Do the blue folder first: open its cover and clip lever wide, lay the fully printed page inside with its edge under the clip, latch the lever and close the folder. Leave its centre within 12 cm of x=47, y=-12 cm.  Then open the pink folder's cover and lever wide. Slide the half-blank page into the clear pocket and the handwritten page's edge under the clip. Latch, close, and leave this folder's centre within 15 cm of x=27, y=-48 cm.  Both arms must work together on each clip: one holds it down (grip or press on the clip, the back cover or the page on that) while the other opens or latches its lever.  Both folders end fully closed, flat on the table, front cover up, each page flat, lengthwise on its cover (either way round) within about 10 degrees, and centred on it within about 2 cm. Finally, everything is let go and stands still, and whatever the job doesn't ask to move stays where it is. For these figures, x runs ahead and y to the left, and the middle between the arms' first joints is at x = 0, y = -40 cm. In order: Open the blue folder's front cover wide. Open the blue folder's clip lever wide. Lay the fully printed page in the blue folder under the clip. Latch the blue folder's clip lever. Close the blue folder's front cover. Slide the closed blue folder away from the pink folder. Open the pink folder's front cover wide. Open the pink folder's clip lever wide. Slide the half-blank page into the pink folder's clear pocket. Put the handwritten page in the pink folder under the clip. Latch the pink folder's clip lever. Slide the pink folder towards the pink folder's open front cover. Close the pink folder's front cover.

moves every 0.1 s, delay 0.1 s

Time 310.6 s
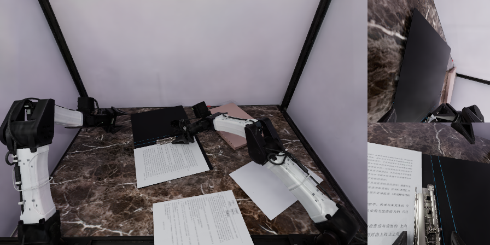C539 R477655416410544496484477596048 L421641437565547559534412533070

R501506502
R501506501
R501505501
R501505501
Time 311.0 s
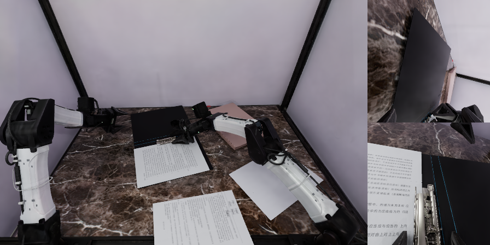C539 R477655416410544496484477596048 L421641437565547559534412533070

R501505501
R501505501
R501504501
R501504501
R501504501
R501504500
R501504500
R501504500499500499483
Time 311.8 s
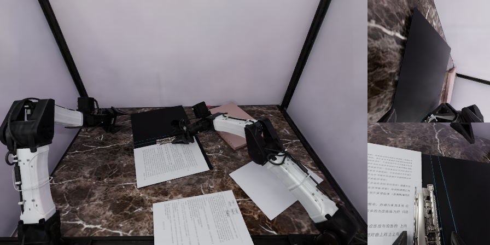C539 R477655416410544496484477596048 L421641437565547559534412533070

R501504500499500499483
R501503500499500499489
R502504498
R502503497
